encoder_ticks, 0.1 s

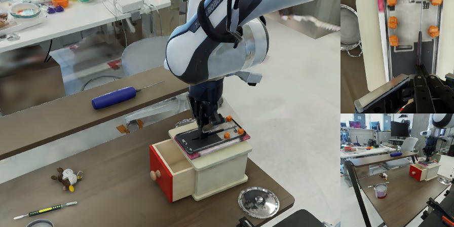R joints -36 33 20 -115 -19 144 -87, 575 -163 148, -2 0 -100, -100 9 2, 3. Camera 23 259 732, 68 -41 -60, -51 -86 0
1635,2421,2281,743,1831,3685,1060,3

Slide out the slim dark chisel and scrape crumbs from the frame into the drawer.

1634,2439,2278,761,1822,3690,1050,0
